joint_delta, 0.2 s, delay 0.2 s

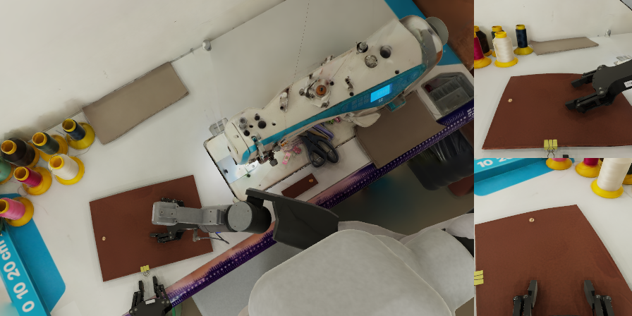R joints -3 3 -44 -98 -8 38 14, 338 168 18, 46 67 -59, 82 -57 0, 59. L joints 52 70 32 -115 -31 -33 33, 223 257 16, 85 -26 -45, -29 -96 0, 25. Camera 137 75 1082, 21 -13 -97, -52 -85 0

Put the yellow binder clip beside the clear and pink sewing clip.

R515517480511539492469501 L459472501509485533475499
